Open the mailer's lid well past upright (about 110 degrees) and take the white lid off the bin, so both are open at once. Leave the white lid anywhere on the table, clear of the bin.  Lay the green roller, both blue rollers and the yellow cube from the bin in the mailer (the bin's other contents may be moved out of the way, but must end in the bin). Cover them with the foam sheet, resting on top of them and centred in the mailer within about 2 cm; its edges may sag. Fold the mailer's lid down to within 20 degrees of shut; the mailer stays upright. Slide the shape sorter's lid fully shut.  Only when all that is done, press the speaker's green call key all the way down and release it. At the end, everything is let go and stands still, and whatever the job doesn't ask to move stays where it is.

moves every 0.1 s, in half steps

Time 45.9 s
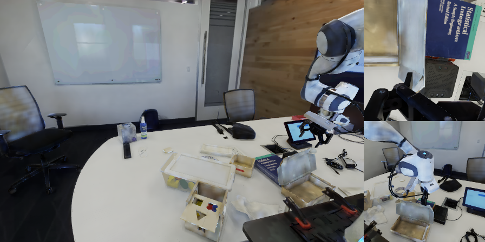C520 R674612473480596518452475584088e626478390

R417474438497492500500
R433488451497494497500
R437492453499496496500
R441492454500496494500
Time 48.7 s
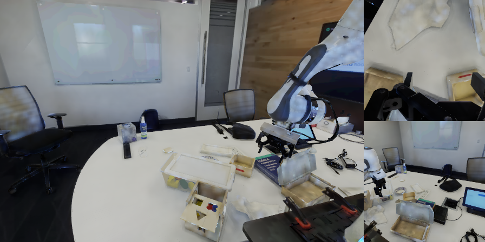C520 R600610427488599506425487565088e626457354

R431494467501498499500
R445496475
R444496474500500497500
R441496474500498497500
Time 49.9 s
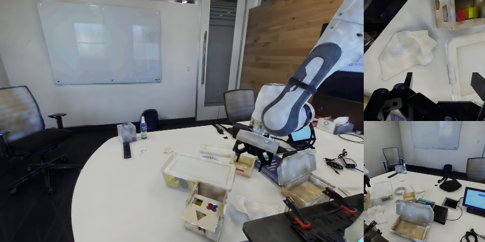C520 R568609407490599505417489554088e622457349

R431502475496496490500
R444506482496498490500
R441508482496500490500
R438510482496500487500
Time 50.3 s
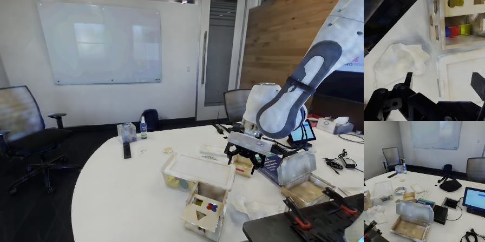C520 R558608400490599504414489550088e620457347

R430512477496498487500
R441512485496500487500
R438514482496500487500
R434514481496498487500
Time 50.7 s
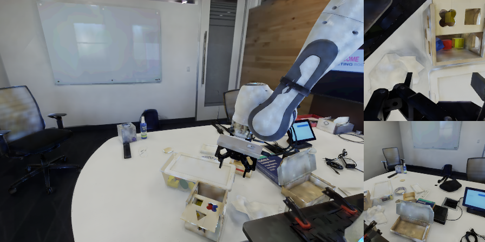C520 R548607394492600503412491546088e615458346

R425514475496498487500
R438514482496500487500
R435516480496500487500
R435518480496500487500
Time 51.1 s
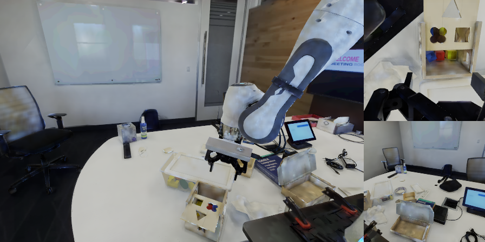C520 R538607389494600503409493542088e610459344

R434516478494500489500
R437518481496502490500
R453518490496504490500
R463518494496504490500
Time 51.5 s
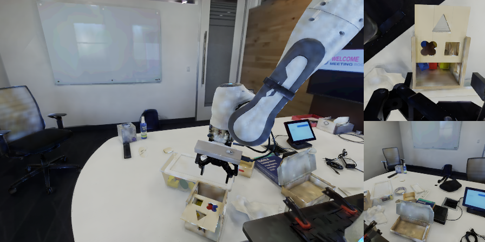C520 R530607384495600502408495539088e605461343

R469518497496506490500
R470516495496506490500
R473516495496506490500
R476516496496506490500
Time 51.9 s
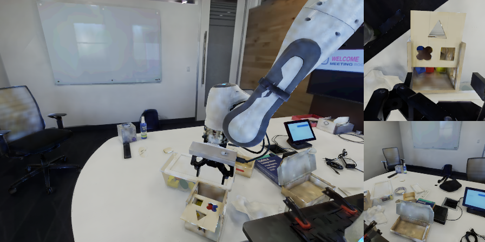C520 R526607382496600502407496538088e603461342

R477518497494506491500
R479518498494506491500
R479518498494506491500
R484518501496506490500
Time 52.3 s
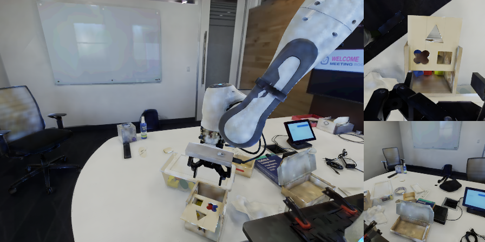C520 R523607381497600502407496537088e602462342

R489516503497506491500
R493516504496506493500
R496516507496508493500
R497516508496508493500
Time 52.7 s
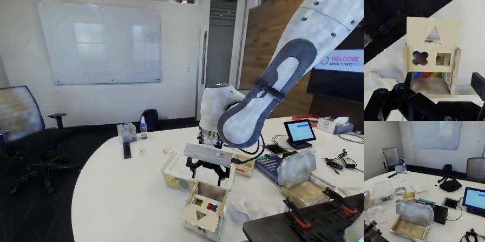C520 R523607380497600502407497537088e601462342

R497516508496508493500
R497516508497506494500
R497512508499504496500
R500508508
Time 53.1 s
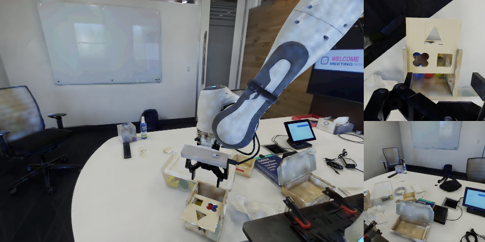C520 R522609381499600500408499539088e598464342

R501502504
R503498503
R503494500
R503494497
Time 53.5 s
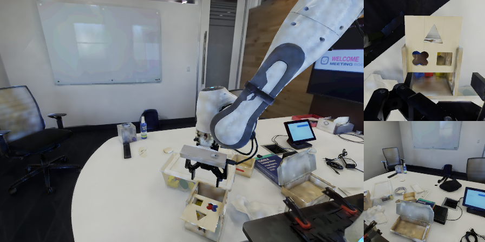C520 R522610382500600500408500540088e597464342

R503496497
R501496496
R501496496
R501496496
R501496496
R503496497
R503496497
R504498499
R504498499
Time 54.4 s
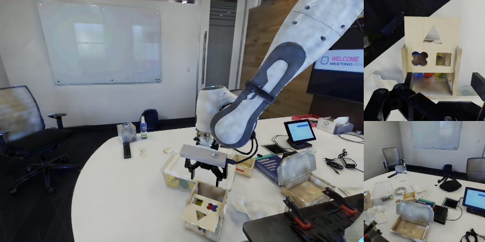C520 R522609382500600500408500540088e597464342

R506500500
R504500499
hold
hold
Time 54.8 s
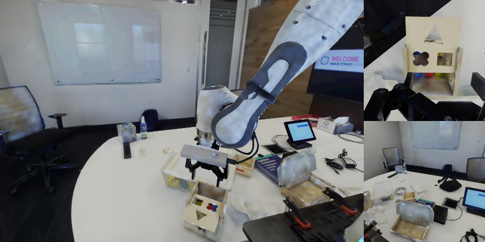C520 R522609381500600500408500540088e598464342

hold
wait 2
R490514476500500500460
R481528452500500500460
R479528453500500500460
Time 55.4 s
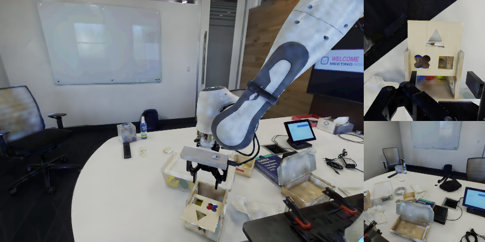C520 R522609379500600500408500539077e598464341

R471540442500502500470
R464550437501504501479
R457558430503504503488
R462552447
